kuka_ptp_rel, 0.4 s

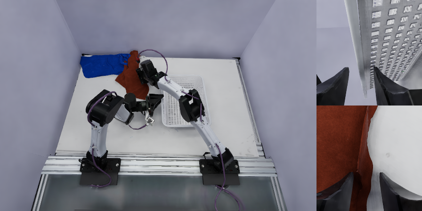R joints 38 155 136 -19 7 5, 544 108 26, 68 39 -62, 50 -87 0, 41. L joints -26 121 38 78 56 96, 345 -4 102, 13 -99 -4, 0 4 -100, 36. Camera -136 27 961, 45 -1 -89, 1 -100 2

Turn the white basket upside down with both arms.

R: PTP_REL {A1 -0.10, A2 -0.08, A3 0.10, A4 -0.03, A5 0.01, A6 0.24}
R: GRIP(0.0)
L: GRIP(35.2)
